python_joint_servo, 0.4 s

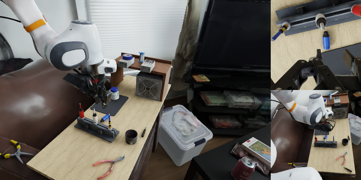R joints 17 21 -20 -139 25 164 -9, 512 -67 331, 12 -3 -99, 30 96 1, 45. Camera 45 -392 744, 81 29 -52, 36 -93 4
arm.servo_j([0.294, 0.362, -0.349, -2.430, 0.442, 2.863, -0.152])
arm.gripper.move(0.045)

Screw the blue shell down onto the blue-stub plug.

arm.servo_j([0.200, 0.430, -0.244, -2.409, 0.495, 2.946, -0.297])
